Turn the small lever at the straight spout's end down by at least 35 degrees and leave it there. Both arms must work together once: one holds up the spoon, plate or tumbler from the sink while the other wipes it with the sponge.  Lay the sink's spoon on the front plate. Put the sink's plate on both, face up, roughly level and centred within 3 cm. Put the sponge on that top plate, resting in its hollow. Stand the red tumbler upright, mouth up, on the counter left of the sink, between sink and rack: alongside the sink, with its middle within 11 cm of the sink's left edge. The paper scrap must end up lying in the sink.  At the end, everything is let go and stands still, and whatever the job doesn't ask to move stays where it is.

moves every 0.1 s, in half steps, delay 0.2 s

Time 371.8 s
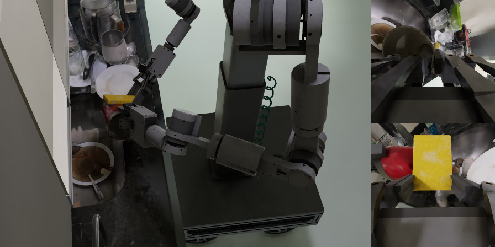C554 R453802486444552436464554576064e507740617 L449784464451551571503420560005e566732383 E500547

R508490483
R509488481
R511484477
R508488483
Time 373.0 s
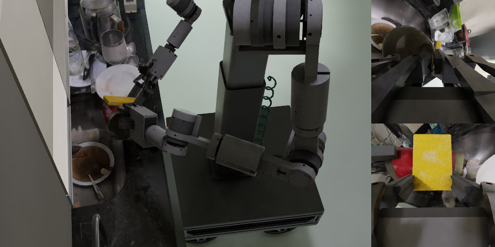C554 R454800483444551435463554575064e507740614 L449784464451551571503420560005e566732383 E500547

R494508511
R494506511
R497506508
R497506506
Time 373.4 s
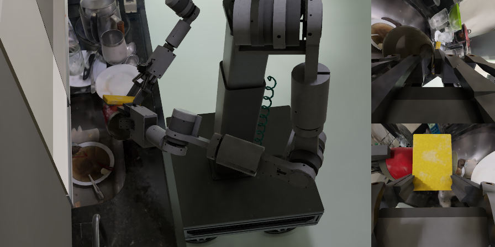C554 R453801485444551435463554575064e507740616 L449784464451551571503420560005e566732383 E500547

R497506506
R497506508
R497504508
R497506508
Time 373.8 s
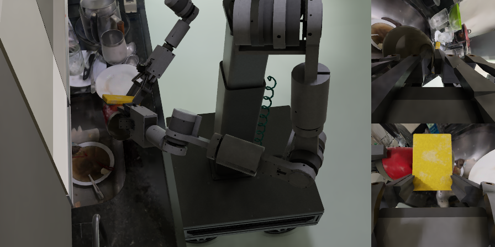C554 R452802486444551435463555575064e506740617 L449784464451551571503420560005e566732383 E500547

R497506506
R497504506
R497506508
R497506508
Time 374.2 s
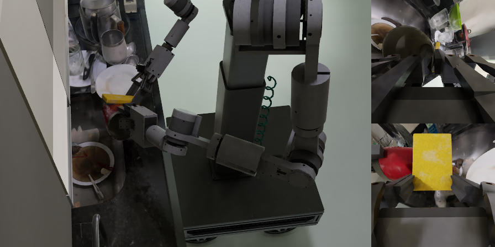C554 R452803487444552435463555575064e506740618 L449784464451551571503420560005e566732383 E500547

R497506508
R497506508
R497504504
hold
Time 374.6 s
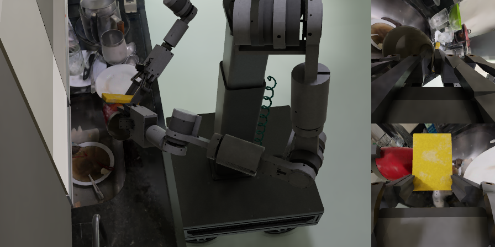C554 R451804489444552435463555575064e506740619 L449784464451551571503420560005e566732383 E500547

hold
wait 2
R499492510
R500484518
R499480522
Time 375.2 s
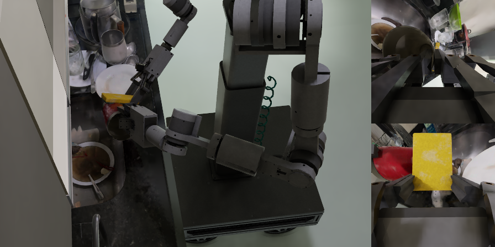C554 R451804489444552435463555575064e506740620 L449784464451551571503420560005e566732383 E500547

R497480522
R497482522
R497482522
R497482522
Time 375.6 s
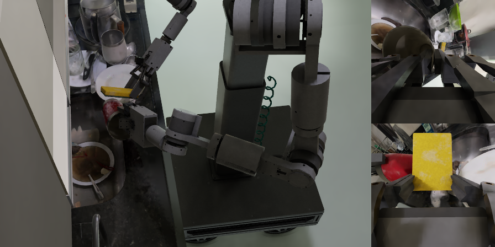C554 R450800494444551435463555575064e504740626 L449784464451551571503420560005e566732383 E500547

R498486518
R500486518 L504494501494504499497
R501482518 L508486499488506498497
R503480521 L508482499488508500497
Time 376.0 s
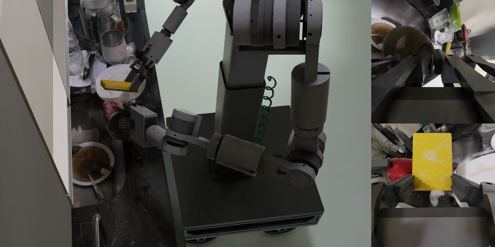C554 R450797497444551435463555575064e503740630 L450784464451551571503420560005e565732383 E500547

R503482523 L506482499488508500497
R503482523 L506482499486508500497
R505482521 L507482495486510500497
R505482521 L505484493486508500497
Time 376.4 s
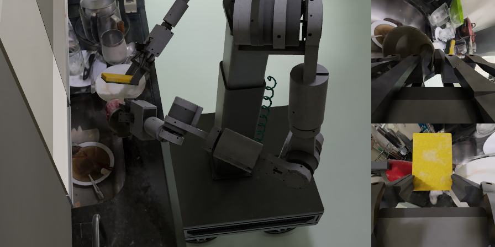C554 R451792502444551435463555575064e503740635 L452780465456559568506427568005e562733383 E500547

R503482523 L503486492486508500497
R503482523 L503486494486508500497
R505484523 L503486494488508500497
R505484523502500498500 L502490488488508500497
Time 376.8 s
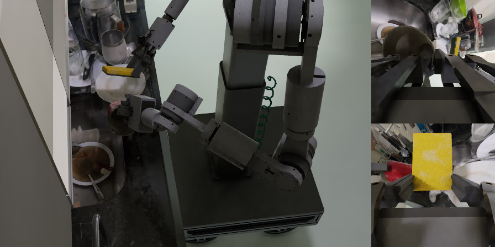C554 R452789506444551435463555575064e503739639 L453777464460565565510433573005e558733381 E500547

R503486523505502497500 L500494484486508500497
R503484523505502497500 L497494481486508500497
R505484523504500499500 L497494481486510500497
R505486523504500499500 L497494481486510500497
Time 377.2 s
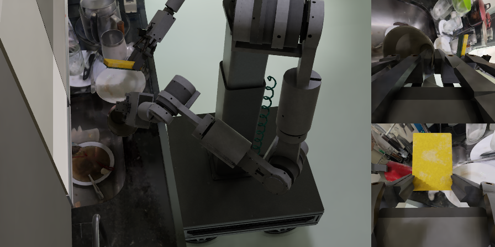C554 R453785511445554436464554577064e502738643 L453775461464572560514441579005e550733379 E500547

R505486525506500497500 L497498477486508500497
R505486525507500495500 L494502473488508500497
R505488525507500495500e505498509 L494504471488508500497
R505488525506500497500e509500507 L494502471486508500497
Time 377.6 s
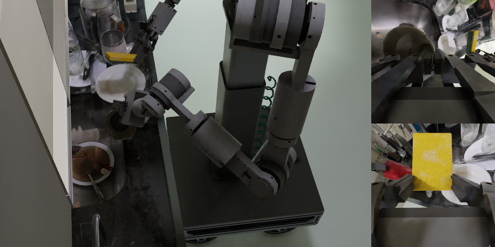C554 R455783517446558439466551579064e502738646 L453774456469577555520448583005e543733375 E500547

R505488525507502495500 L494502473486508500497
R505488525509502495500 L494502473488508502497e477496493
R503490523507502495500 L496502471488506502497e483496494
R503492521507500495500 L498502469488506500497
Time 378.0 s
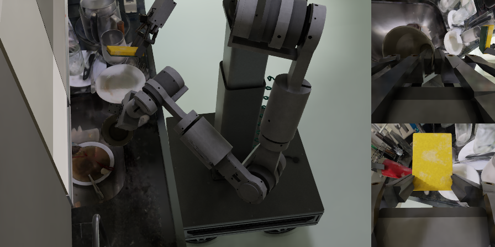C554 R455780522448563443468548582064e502737647 L452775450472582549525457587005e537731372 E500547

R501490520508500497500 L496500469488508500497
R501490520506500497500e511502495 L496502469488508500497
R502492516505500497500e516502498 L497502477490504501497
R502496514505502495500 L499500478490504503497
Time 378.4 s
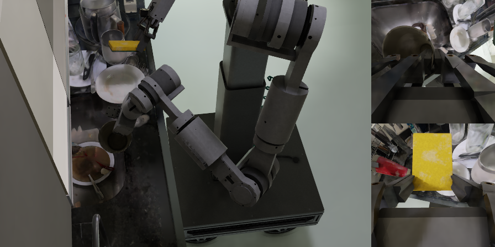C554 R455778526449567446469544584064e501737647 L451775445473586544529463589005e533730370 E500547

R500496514507502495500 L500500474490506503497
R498494516506500497500 L500500470488506502497
R498494516506500497500 L500500470488506502497e492498497
R498494516506500497500e506504489 L498500469490506503497e494498497
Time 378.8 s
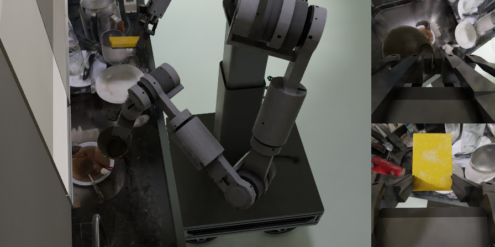C554 R456778530451571450471541586064e502737646 L452775439474589537533472590005e531728367 E500547

R498494514506500497500e510504487 L500500472490506501497
R498496512507502495500 L502500472490506501497
R496498512507502495500 L500502470490506501497
R497498510506500497500 L500502470490506501497
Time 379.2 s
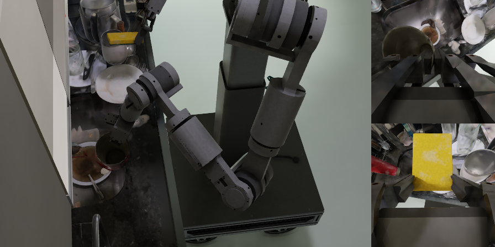C554 R455777533453575454473537589064e501738644 L452775433475591532537479590005e529727365 E500547

R495496509506500497500 L500502470490506501497
R495496509506500497500 L500502470490506501497
R495498509505500497500e506502487 L500504470488506500497e496498499
R497498510505500497500e510502489 L499502476490504501497e497502504
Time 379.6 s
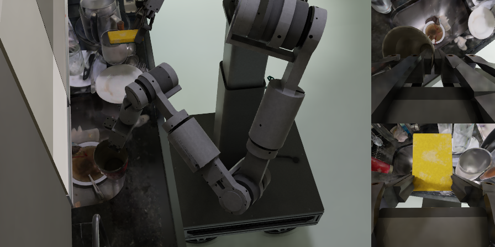C554 R454776536454578458474534590064e500738641 L452776427476593527541485590005e528725363 E500547

R495498507505502497500 L499502478492504499497
R497498508505500497500 L500504472492504499497
R495498507505500497500 L500506470492504499497
R493498507506500497500 L500506470492506499497
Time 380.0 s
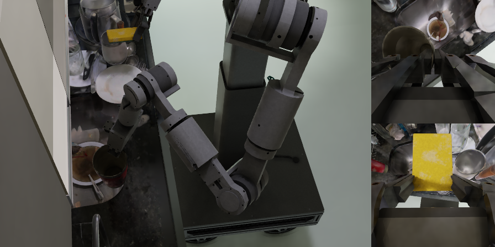C554 R453776537456581461475531592064e500738639 L452776423477595522544491589005e526724362 E500547

R495500509506500497500 L500506470490506499497
R495498509505500497500e500502484 L500506470490504499497
R495498507505500497500e502502484 L500506470492504499497
R495500505505502497500 L499504476494504499497e498502502
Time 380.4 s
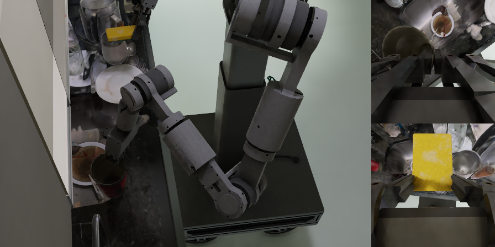C554 R452775539458583464476528593064e498738636 L452777416478596517547496588005e525723359 E500547

R495500505505502497500 L499504476492504497497e495502505
R495498507505500497500 L500506474492504497497
R495498507506500497500 L498506471492504499497
R495498507506500497500 L500508470490504499497
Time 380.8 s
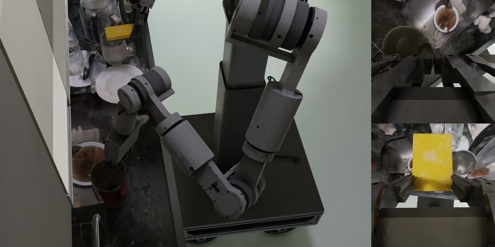C554 R451776541460586467478526594064e497739633 L453779411481597512551500586005e524722359 E500547

R495498507504500499500 L500508470490504497497
R495498509505500497500 L500506472492506497497
R495500509506500497500 L498506471492506497497
R495498505 L499506476494502499497e500502502
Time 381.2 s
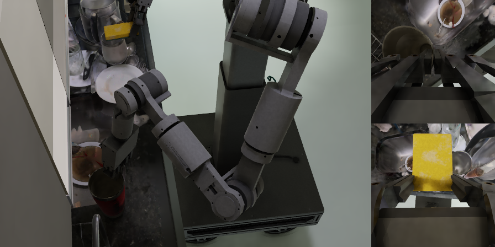C554 R450775543462588471478522595064e495738631 L452780406482598507553504584005e523721357 E500547

R493498509506500497500 L498510484496502499497e507506507
R490498515511500493500 L501518490
R490498515511500493500 L501518490496502499497
R490498515509500495500 L501516490
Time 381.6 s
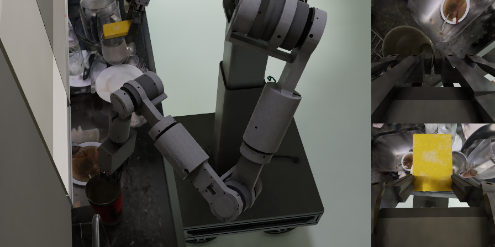C554 R449775546465591477479517596064e491738628 L451782401483598503556507583005e523720357 E500547

R495498507 L499510494
R495498507505502497500 L500504498
R495498509507502495500 L500504498
R493498509507500495500 L500504498
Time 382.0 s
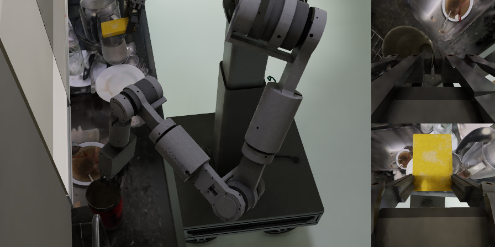C554 R447775548467592481480513597064e488737624 L451784400483599502556508582005e524720356 E500547

R493498509506500497500 L500504498
R493498509506500497500
R495498507506500497500 L500502498e503508510
R495498505 L500502500e502510512
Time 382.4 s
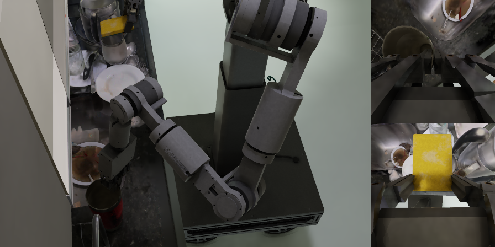C554 R446775550470594486481509598064e485736622 L451785400483599502556508583005e524721357 E500547

R497500506502500498500 L500502500
R497500508505500497500 L500502498
R495498505
R493498505504500499500 L500502500
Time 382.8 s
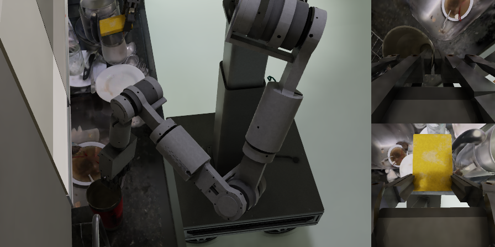C554 R445775552472595489482506598064e483735620 L451785400483599502556508582005e525721358 E500547

R497500508505500497500 L500504500
R495498507505500497500
R495498507505500497500
R495498505504500499500
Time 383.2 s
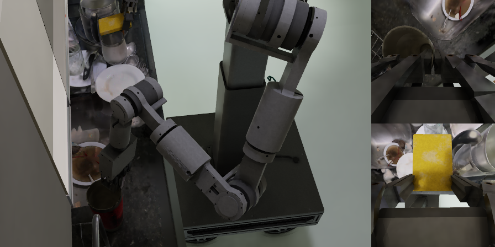C554 R444775553474596492482504598064e481734618 L451786400483599502556508582005e525722358 E500547

R497500506504500499500 L500502500e501508510
R497500506 Le502508512
hold
hold
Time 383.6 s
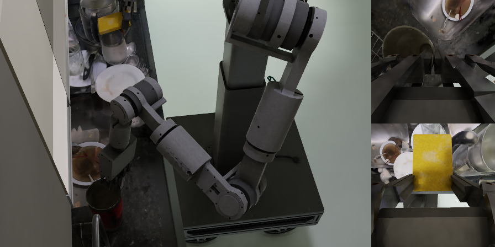C554 R443775554475597494482501598064e479734617 L451786400483598502556508582005e525722359 E500547

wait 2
L500502500500500500523
L500502500500500500523
L500500500500500500520
L500500500500500498505
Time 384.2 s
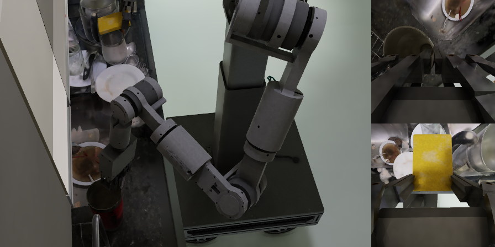C554 R443775554475597495482501598064e479734617 L451786400483598502556508582014e526723359 E500547

hold
hold
hold
L502488500499500504500
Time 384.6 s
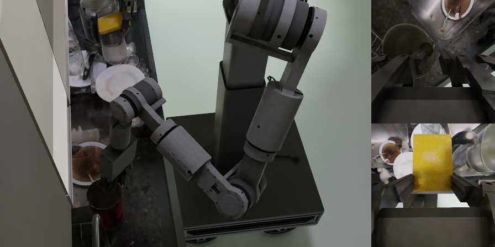C554 R443775554475597495482501598064e479734617 L452786400484599502556508582025e526723359 E500547

L502476500499500506500
L500472500499500506500
L502472498497500506500
L502478498497500506500
L497480506499502506500
